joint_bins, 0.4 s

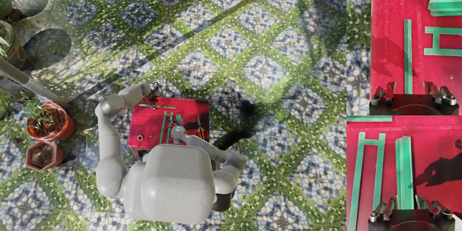R joints -37 63 -37 103 105 -25 80, 363 -42 44, 26 1 -97, 0 -100 -1, 37. L joints -18 -72 104 -49 -54 7 42, 566 138 24, -1 -24 -97, -100 1 0, 53. Camera 50 -19 1378, 31 2 -95, 8 -100 1

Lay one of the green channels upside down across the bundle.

133 128 115 117 125 137 114 107 115 137 121 118 104 163 148 157
